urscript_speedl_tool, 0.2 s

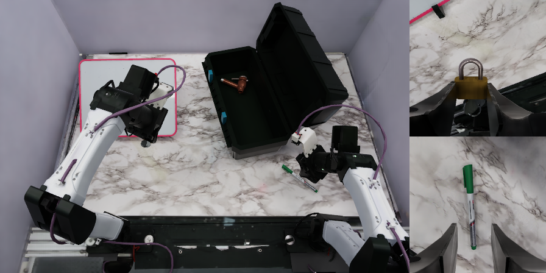R 321 873 365, -37 82 43, 70 -6 71, 37. L -162 737 414, 17 92 35, 90 0 -44, 35. Camera 956, 0 88 48, 100 0 0

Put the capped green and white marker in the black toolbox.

speedl(in_tool([-0.004, -0.002, 0.006, 0.02, -0.02, 0.00]), a=5) # right
rq_move(155) # right
speedl(in_tool([0.000, 0.000, 0.000, 0.00, 0.00, 0.00]), a=5) # left
rq_move(255) # left
